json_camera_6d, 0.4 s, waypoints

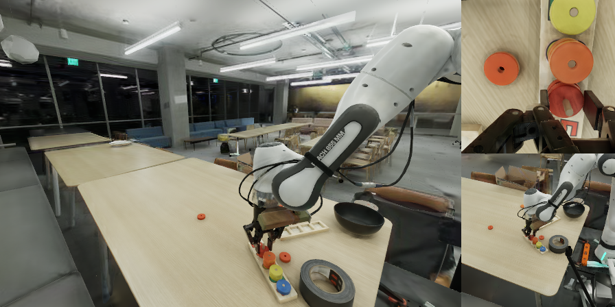R 107 306 602, 1 97 25, -96 8 -28, 36. Camera 488, -1 -97 -25
{"arm": {"position": [0.107, 0.306, 0.602], "rotation": [0.289, 0.233, -0.929, -0.957, 0.077, -0.278], "gripper": 0.036}}

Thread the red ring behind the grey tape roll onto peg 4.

{"arm": {"position": [0.107, 0.306, 0.603], "rotation": [0.287, 0.234, -0.929, -0.958, 0.076, -0.277], "gripper": 0.052}}
